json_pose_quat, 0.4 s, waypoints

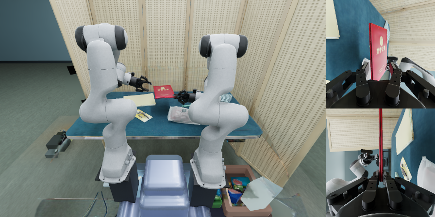R 481 -70 168, 18 98 0, 0 0 -100, 9. L 540 143 218, 18 -90 -41, 7 -40 91, 50. Camera -593 -40 728, 85 5 -53, 6 -100 0
{"right": {"position": [0.481, -0.070, 0.168], "rotation": [0.703, -0.706, 0.063, -0.062], "gripper": 0.009}, "left": {"position": [0.540, 0.143, 0.218], "rotation": [0.542, 0.835, 0.079, 0.054], "gripper": 0.050}}

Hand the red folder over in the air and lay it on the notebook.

{"right": {"position": [0.480, -0.072, 0.167], "rotation": [0.702, -0.706, 0.064, -0.060], "gripper": 0.000}, "left": {"rotation": [0.543, 0.834, 0.080, 0.054]}}
